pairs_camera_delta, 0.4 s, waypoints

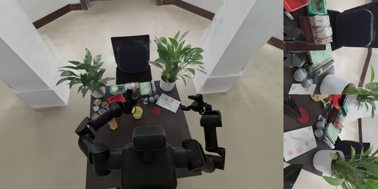R 343 51 1256, -54 -23 81, 75 -57 34, 108. L -48 12 1346, 19 -30 94, 98 9 -17, 20. Camera 1323, 0 -51 -86

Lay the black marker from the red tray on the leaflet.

R: position x=+1 y=+0 z=+0 | L: position x=+121 y=+15 z=+32 rotation rx=+2.8 ry=+10.3 rz=+10.1 grip=-14
